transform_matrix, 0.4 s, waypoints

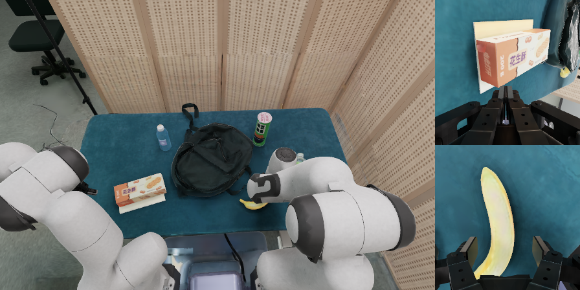R 341 -239 89, 0 0 -100, -77 -64 0, 60. L 328 524 132, 8 -77 -63, 20 -61 77, 1. Camera -106 -11 1138, 56 0 -83, 0 -100 0
right matrix: 0.637 -0.771 -0.005 0.341 -0.771 -0.637 -0.001 -0.239 -0.002 0.004 -1.000 0.089; gripper: 0.060
left matrix: 0.977 0.199 0.084 0.328 0.189 -0.606 -0.773 0.524 -0.103 0.770 -0.629 0.132; gripper: 0.001

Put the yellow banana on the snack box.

right matrix: 0.634 -0.773 -0.008 0.334 -0.773 -0.634 0.000 -0.227 -0.005 0.006 -1.000 0.024
left matrix: 0.976 0.198 0.085 0.328 0.191 -0.607 -0.772 0.525 -0.101 0.770 -0.630 0.132; gripper: 0.000
